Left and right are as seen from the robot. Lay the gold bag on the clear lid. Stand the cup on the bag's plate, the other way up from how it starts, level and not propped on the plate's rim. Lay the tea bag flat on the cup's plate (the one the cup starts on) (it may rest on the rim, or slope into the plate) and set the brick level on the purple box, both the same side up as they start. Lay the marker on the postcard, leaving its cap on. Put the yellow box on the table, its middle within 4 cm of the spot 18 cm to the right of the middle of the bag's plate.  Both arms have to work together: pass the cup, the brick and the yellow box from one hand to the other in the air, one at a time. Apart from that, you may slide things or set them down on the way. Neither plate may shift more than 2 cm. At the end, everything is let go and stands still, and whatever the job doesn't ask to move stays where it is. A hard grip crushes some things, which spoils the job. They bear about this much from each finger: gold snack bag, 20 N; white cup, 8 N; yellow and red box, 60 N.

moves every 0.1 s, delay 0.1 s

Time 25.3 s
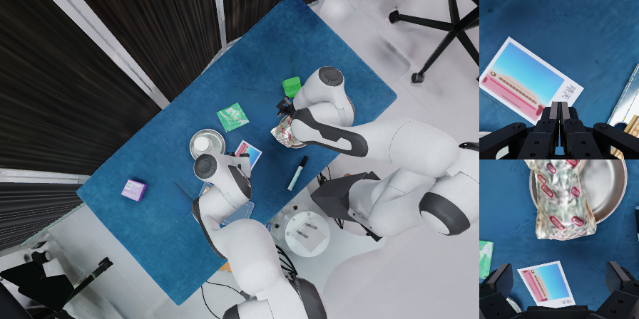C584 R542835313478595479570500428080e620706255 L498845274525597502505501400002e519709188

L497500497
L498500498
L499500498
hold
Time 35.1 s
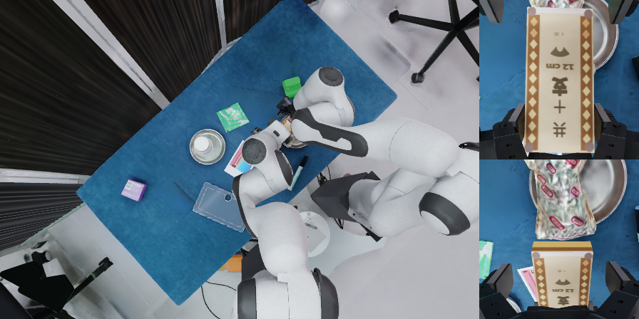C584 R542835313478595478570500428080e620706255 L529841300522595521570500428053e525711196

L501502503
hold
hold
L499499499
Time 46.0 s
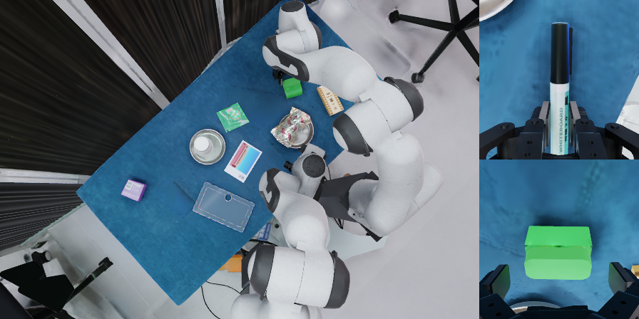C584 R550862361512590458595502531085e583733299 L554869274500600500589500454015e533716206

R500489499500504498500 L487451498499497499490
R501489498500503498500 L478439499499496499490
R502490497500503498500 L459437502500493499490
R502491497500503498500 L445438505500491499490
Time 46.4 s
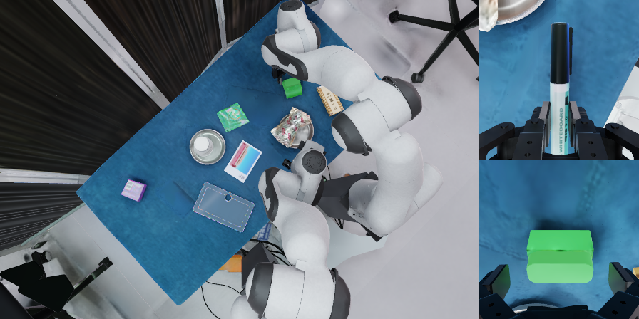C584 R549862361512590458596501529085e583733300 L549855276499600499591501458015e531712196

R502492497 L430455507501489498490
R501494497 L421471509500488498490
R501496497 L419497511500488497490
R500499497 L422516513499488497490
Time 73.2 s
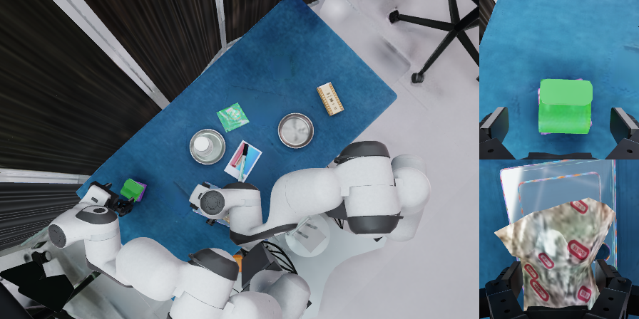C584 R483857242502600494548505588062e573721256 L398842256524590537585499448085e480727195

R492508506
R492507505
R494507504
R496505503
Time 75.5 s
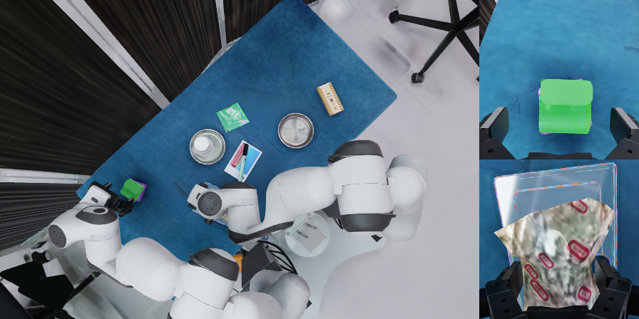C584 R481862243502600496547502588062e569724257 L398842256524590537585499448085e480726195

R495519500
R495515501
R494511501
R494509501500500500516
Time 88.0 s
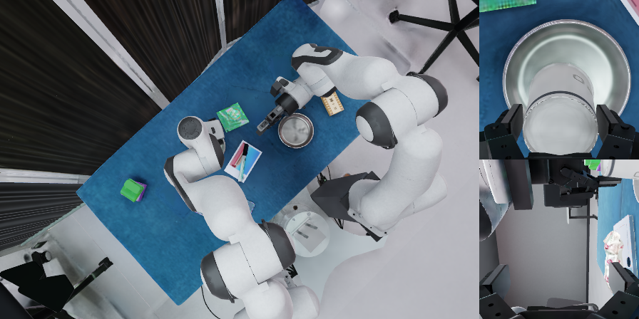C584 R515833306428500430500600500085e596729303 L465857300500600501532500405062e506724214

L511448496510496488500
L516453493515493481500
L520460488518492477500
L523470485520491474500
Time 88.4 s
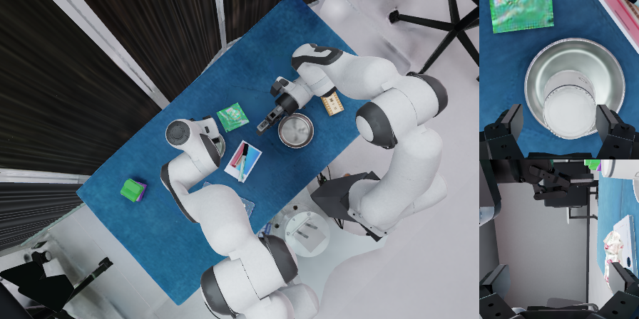C584 R515833306428500430500600500085e596729303 L467844302515598515537508408062e506719206

L524477484521490473500
L525483486520490472500
L525485488520491471500
L526486491520492471500
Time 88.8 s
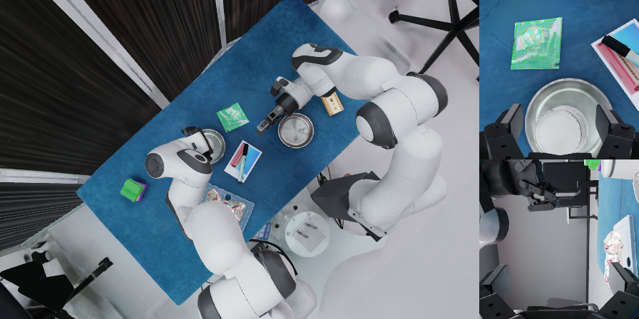C584 R515833306428500430500600500085e596729303 L473839299540584537549515414062e504716199

L525486494520492470500
L525487496520492470500
L525489499519493469500
L525493503519493468500
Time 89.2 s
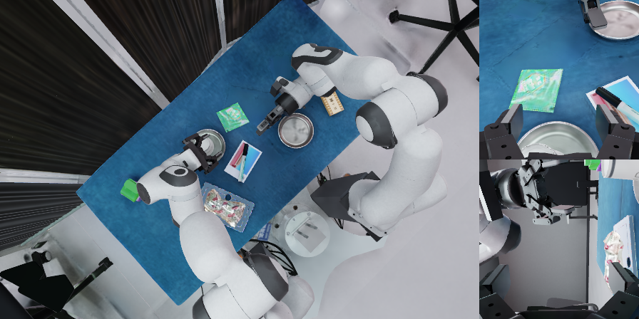C584 R515833306428500430500600500085e596729303 L480835297559559555560514421062e500717197

L526497507519494467500
L527500512519495467500
L528502516518496467500
L526502519516496471500
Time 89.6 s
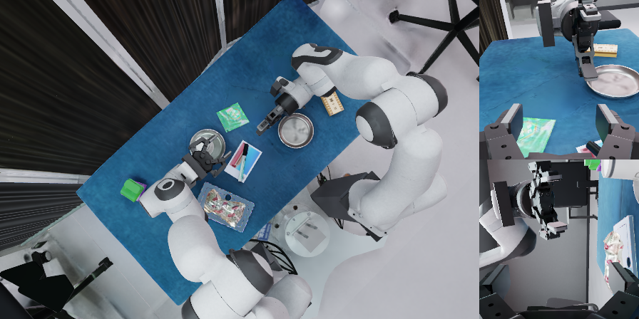C584 R515833306428500430500600500085e596729303 L489833297570527566567507426062e492721199

L524502523514497474500
L516501522511497481500
L510499521508498487500
L502499516505498492500
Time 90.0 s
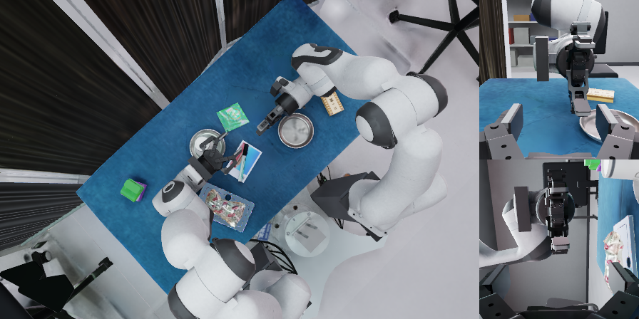C584 R515833306428500430500600500085e596729303 L497834301573505568568500427062e485728204

L497497512504498495500
L495497509503498497500
L495497507502497497500
L496498506502497497500
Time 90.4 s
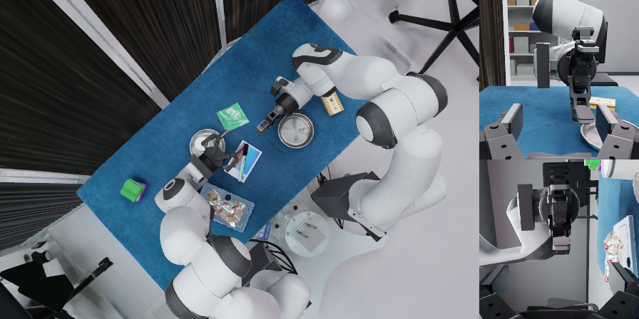C584 R515833306428500430500600500085e596729303 L497833302573503568568500427062e483730205

L497498506502498497500
L498500505502498498500
L499501504
L499502503
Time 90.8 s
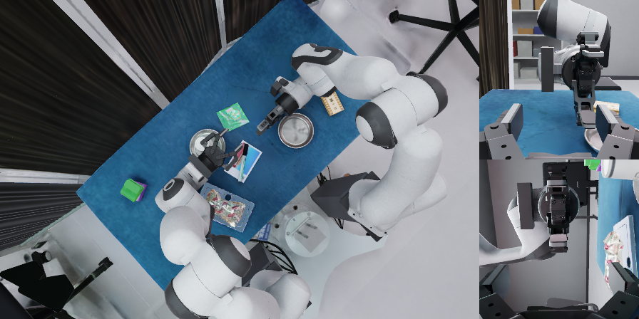C584 R515833306428500430500600500085e596729303 L496833303572500570570500428062e483730205

L500501501
hold
hold
hold
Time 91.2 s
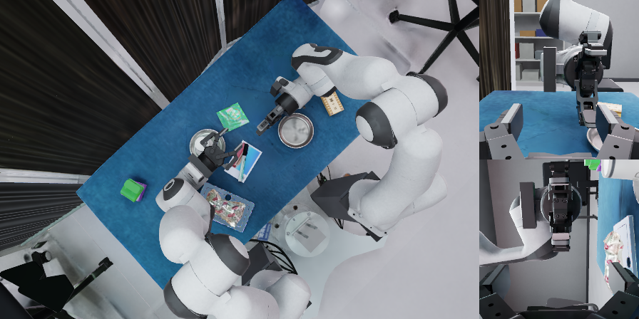C584 R515833306428500430500600500085e596729303 L496833304571499570570500429062e482731206

hold
L498498499498501503523
L496496499496501507523
L490495498491501515521
L485493496486502524509
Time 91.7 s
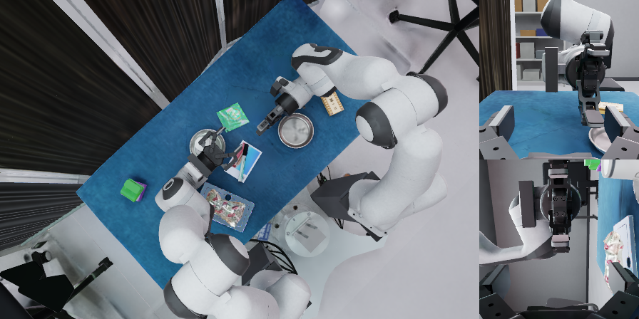C584 R515833306428500430500600500085e596729303 L494834305571502571571502429085e484729205

L481491493480504533500
L478488491475506539500
L475489489473506542500
L473491488473507543500
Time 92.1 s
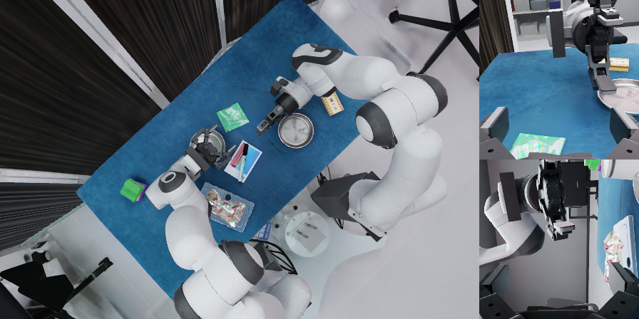C584 R515833306428500430500600500085e596729303 L487835305567539564565511425085e493722202

L471497488473507543500
L469504488473508542500
L467510490473508540500
L466513491473509539500
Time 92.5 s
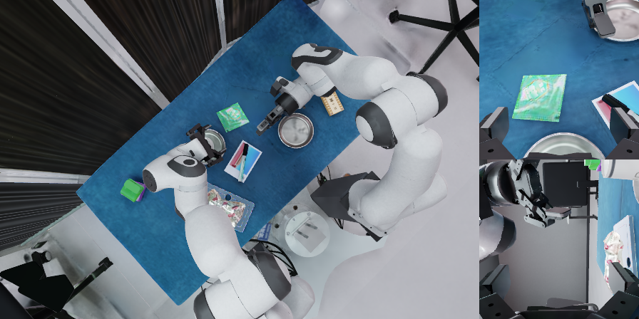C584 R515833306428500430500600500085e596729303 L480836302547578541551514415085e504716199

L465518493474509538500
L464522495475509536500
L467525499478508531500
L470529503481507526500
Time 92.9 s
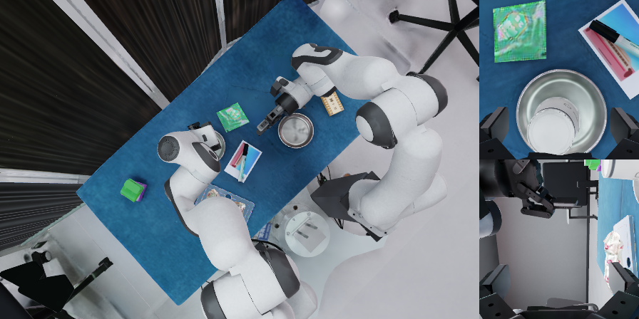C584 R515833306428500430500600500085e596729303 L472842298517598512536505407085e507717203

L475525506487504519500
L480519506492502513500
L484508505496501509500
L486500504498500507500
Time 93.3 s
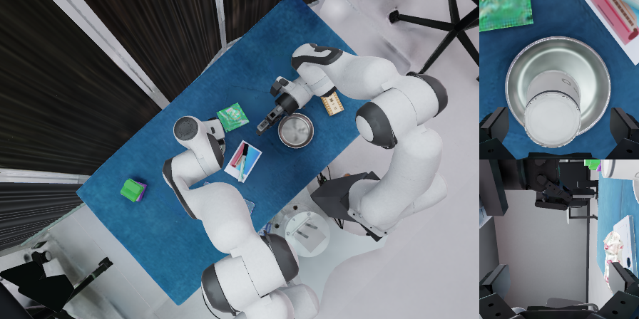C584 R515833306428500430500600500085e596729303 L468851299505600500530498405085e507721210

L488493504500499506500
L490491504500498505500
L491492503500498505500
L492492503500498505500
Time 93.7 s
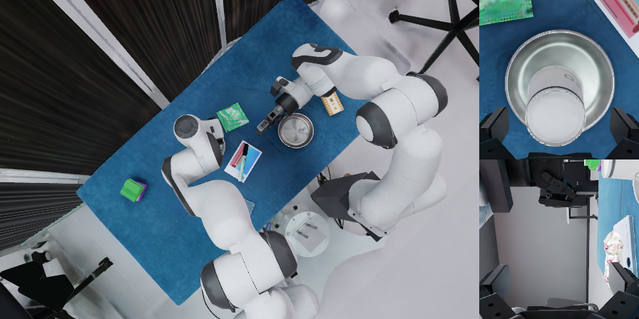C584 R515833306428500430500600500085e596729303 L467851299503600500530498405085e506722211

L494493502500499504500
L497495501
L499496500
L500498499
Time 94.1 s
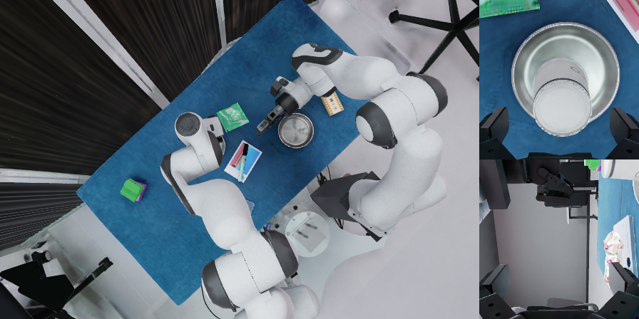C584 R515833306428500430500600500085e596729303 L465850300500600499531499405085e507722211

L500498498
L500498498
L500498498
L501498498
L501498498
L501499498
L501499498
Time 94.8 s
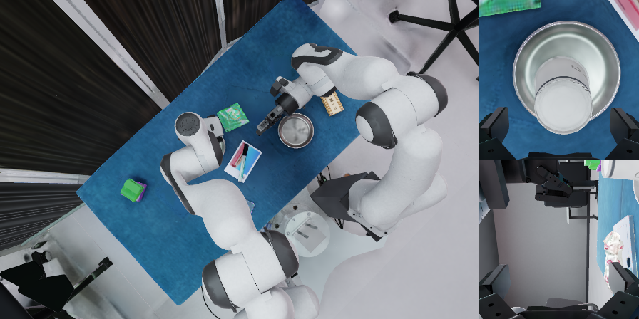C584 R515833306428500430500600500085e596729303 L465849300500600500532500405085e507722211

L501500498
L501501497
L501501498
hold
hold
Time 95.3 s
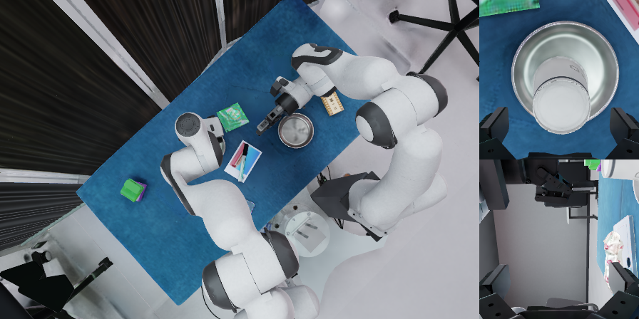C584 R515833306428500430500600500085e596729303 L465850300500600499532499405085e507722211

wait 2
L501501500
L501503499500499500500
L502506499500498500500
L502509499500496500500
L503512500500495499500
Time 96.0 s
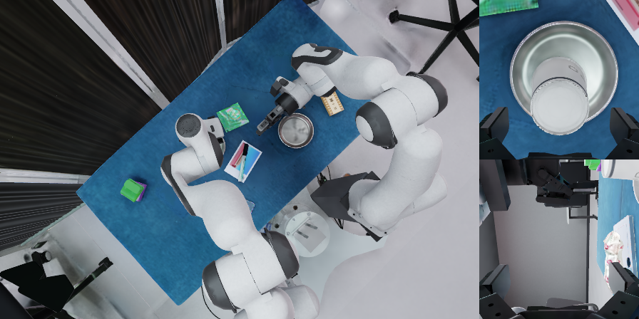C584 R515833306428500430500600500085e596729303 L465850299500600500532500405085e507721211

L503515500500495499500
L502518502500496499500
L501520503
L501522505
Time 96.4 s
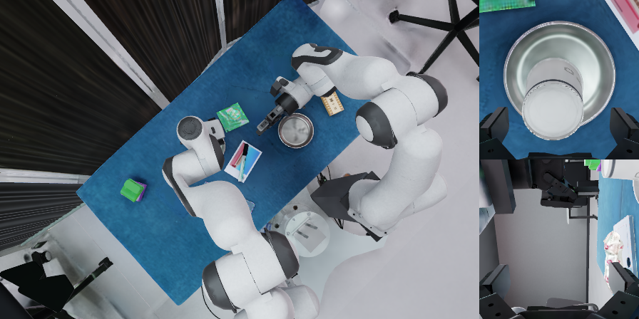C584 R515833306428500430500600500085e596729303 L466852298500600500535500406085e507722211

L500524506
L500524507
L500523508
L500520508
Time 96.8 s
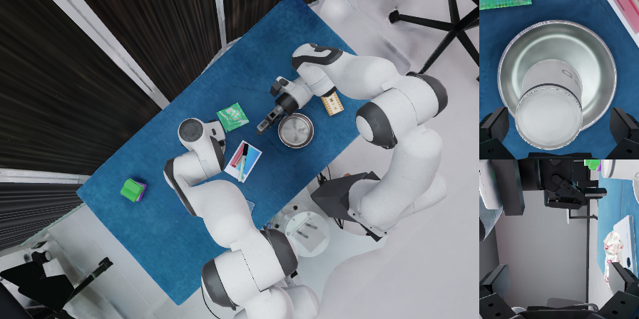C584 R515833306428500430500600500085e596729303 L466856297500600500535500406085e506723212

L500517508
L500514508
L500512508
L500511508
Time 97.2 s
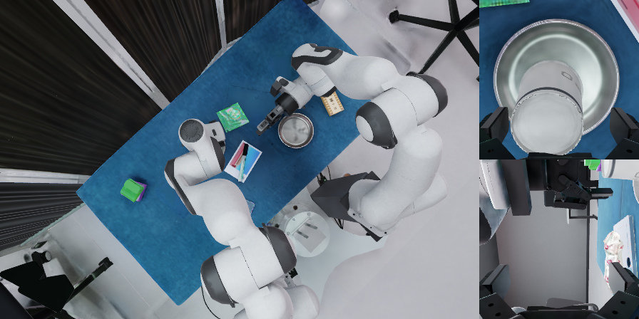C584 R515833306428500430500600500085e596729303 L466858297500600500535500406085e506724214

L500510508
L500510508
L500507508
L500504508
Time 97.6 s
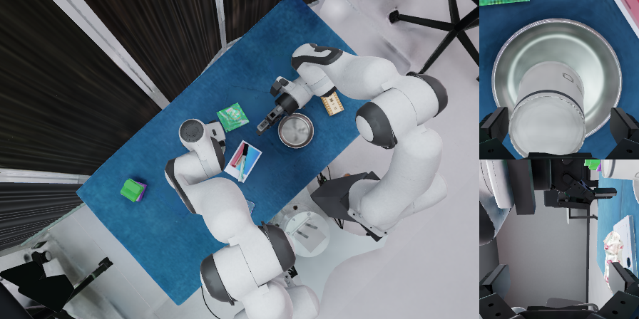C584 R515833306428500430500600500085e596729303 L466860298500600499536499407085e505725215

L500501506
L500499503
L500497500
L501497498
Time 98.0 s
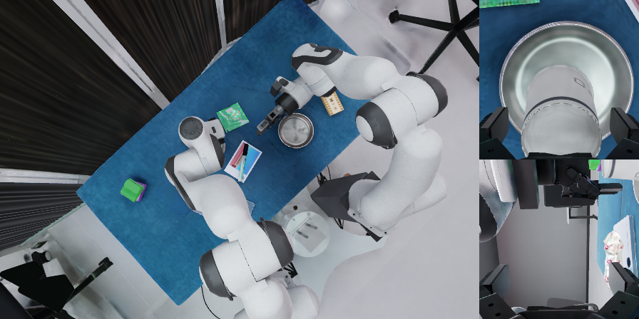C584 R515833306428500430500600500085e596729303 L466861300500600500537500407085e505726216

L501498497
L501498497
L501498497
L501498497
L501498497
L501498497
L500497498
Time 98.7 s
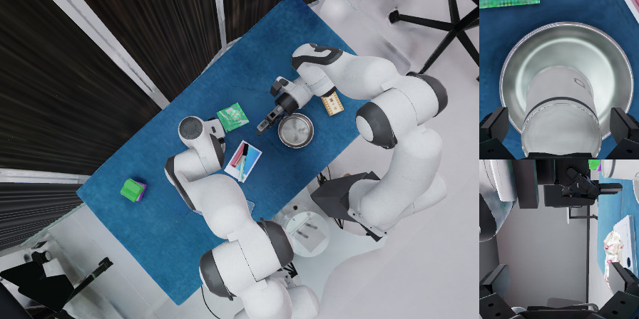C584 R515833306428500430500600500085e596729303 L466861300501600499537499407085e505726216

L500497498
L500498498500501500476
L500498499500501500476
L500498499500501500479
L500498499500501501493
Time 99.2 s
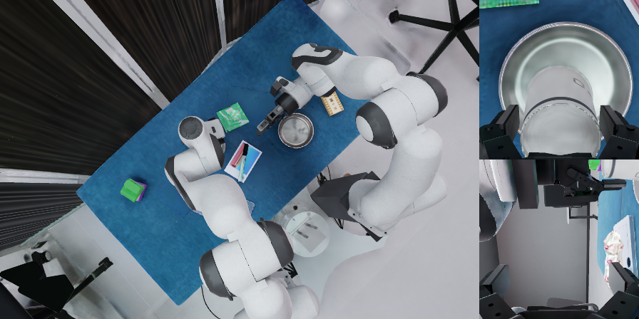C584 R515833306428500430500600500085e596729303 L466861300501600499537499407061e505726216

hold
hold
hold
L500500498
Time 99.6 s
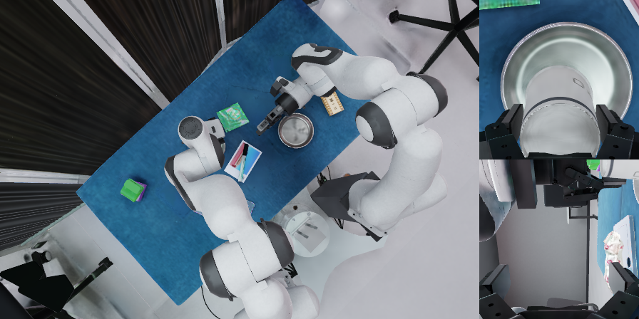C584 R515833306428500430500600500085e596729303 L466861300501600500536499407061e505726216

L500496498
L500491498
L500481498500500500500
L500472498
L502462498504498496500
L505456497508497493500
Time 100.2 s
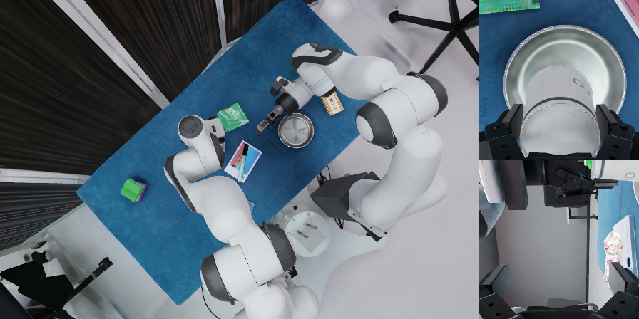C584 R515833306428500430500600500085e596729303 L467854300501600500536500407061e506723212

L509456495514495486500
L513460492518493481500
L515469490520492476500
L516477489521491474500
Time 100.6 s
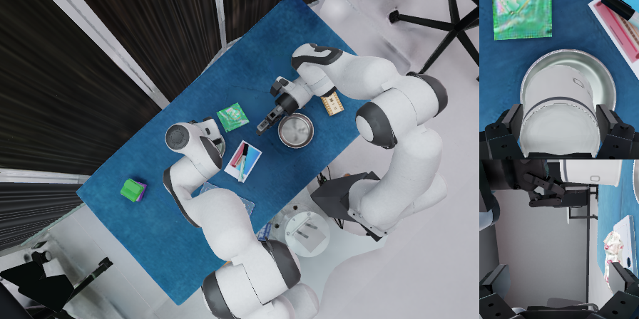C584 R515833306428500430500600500085e596729303 L471842300519597517543508410061e507718204

L516484490521491473500
L517488493521491473500
L517491495521492472500
L517492497521492471500
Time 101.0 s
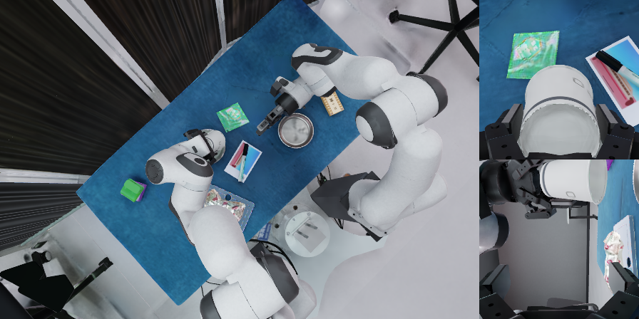C584 R515833306428500430500600500085e596729303 L476837298543580541553513416061e505715197

L517493499520493470500
L517494500520493470500
L517498504519494469500
L518503507519494468500
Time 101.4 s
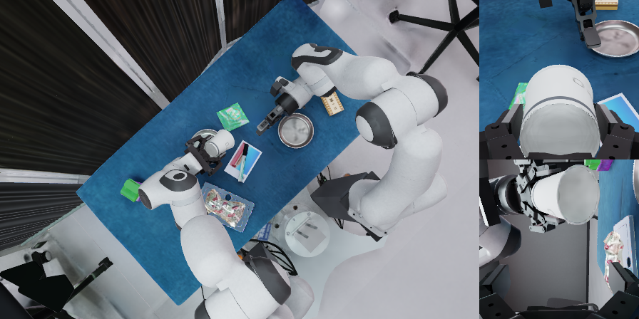C584 R515833306428500430500600500085e596729303 L483832296562553558563512423061e501716196

L520507513519495467500
L522509517519496467500
L522511521516497470500
L520510524514498474500
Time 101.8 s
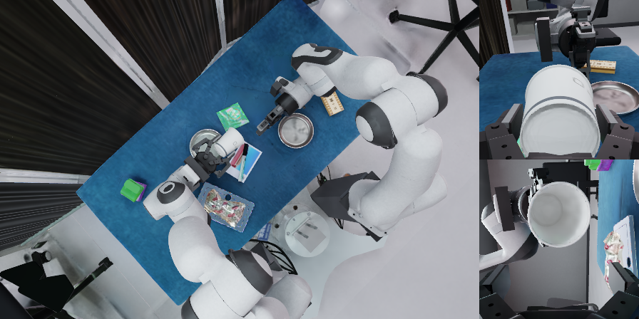C584 R515833306428500430500600500085e596729303 L492831297571520568568505427061e492721199

L512509524510498481500
L506507523508498486500
L498505518505498492500
L494504513503499495500
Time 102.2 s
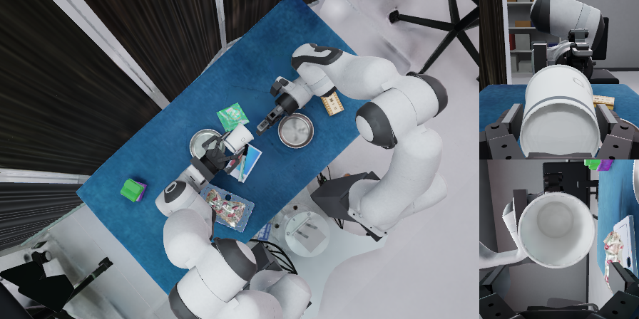C584 R515833306428500430500600500085e596729303 L498832301573503569569501427061e486727204

L491504510502499496500
L491504508501499497500
L492505508501499497500
L493506507500499497500
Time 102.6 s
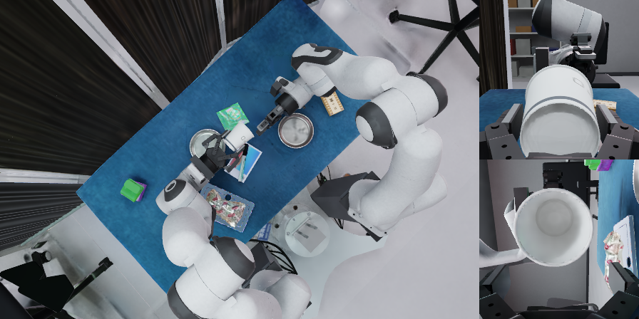C584 R515833306428500430500600500085e596729303 L498831302572502569569502428061e484728204

L494506507500499497500
L496506505500499497500
L498504504
L499501502
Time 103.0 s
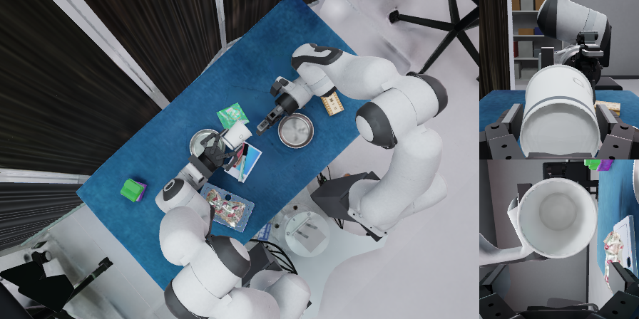C584 R515833306428500430500600500085e596729303 L496833303572500570570500428061e482730205

hold
L501497500
L501496499
L501497499
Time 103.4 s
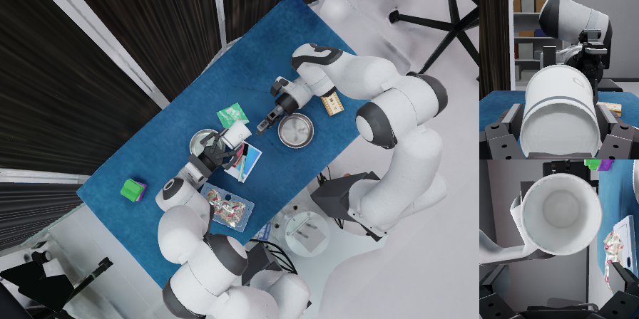C584 R515833306428500430500600500085e596729303 L496833304572499570570500428061e481731205

L501497498
L501497498
L501497498
L501497498
L501498498
R498501500 L501498498
R495501500 L501498498
R492501500 L501499498
R488501500501500499500 L502500498
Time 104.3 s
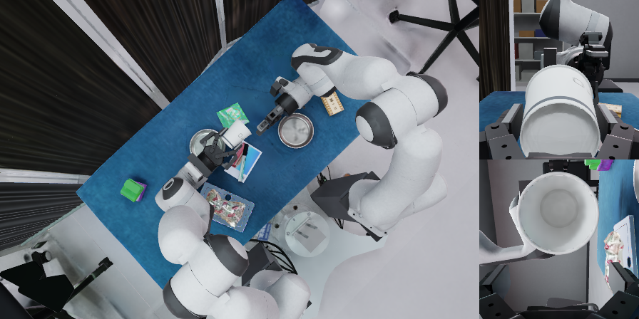C584 R514832306428500430499600500085e596729303 L496833304572499570570500428061e482731205

R484502500 L501501498
R481502500 L501502499
R478504501501502498500 L500502500
R477505502500503498500
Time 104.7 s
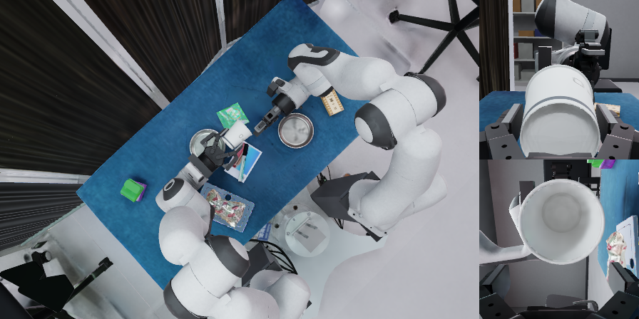C584 R511831305430500429499600501085e595729302 L496833303572500570570499428061e482730205

R477506503500504498500
R477506503500504498500
R478507504500503498500
R478507504500503498500
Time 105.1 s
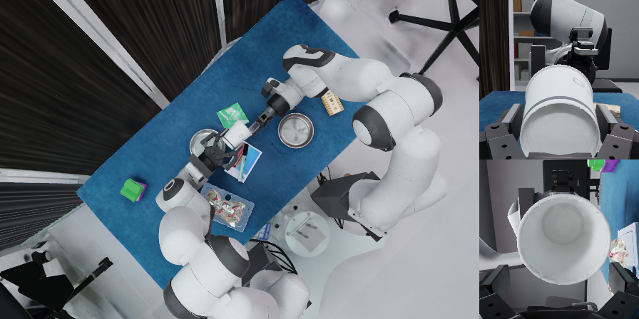C584 R506831304429500429499600501085e593729302 L496833303572500570570499428061e482730205

R477506505500503498500
R477506505500503499500
R478506505500503499500
R480507505500503499500
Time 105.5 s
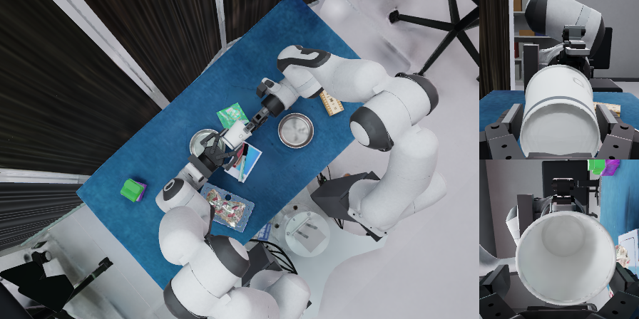C584 R502831304430500429499600501085e592730302 L496833303572500570570499428061e482730205

R483507505499503498500
R485506505499503498500
R488506505500504498500
R490506505500504498500
